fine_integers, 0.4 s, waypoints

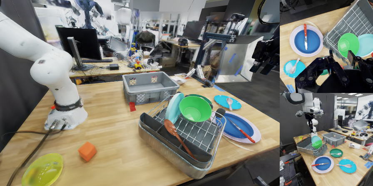R 430 33 380, 3 16 -99, 28 95 16, 41. Camera 177 574 527, 80 -25 -55, -28 -96 3
42974,3314,38035,4414,30931,2573,4130

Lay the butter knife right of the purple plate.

42710,374,32101,4464,31272,2076,4160
